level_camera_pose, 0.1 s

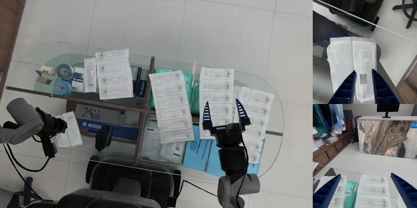R 247 1051 39, -10 27 96, 99 2 10, 102. L -399 1226 -73, 8 97 -24, -96 1 -27, 28. Camera 1259, 1 100 4, 100 -1 0
R562763260490527596599502510102 L400807232508597476404501473028

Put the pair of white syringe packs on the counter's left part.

L400808232507597476404500473021
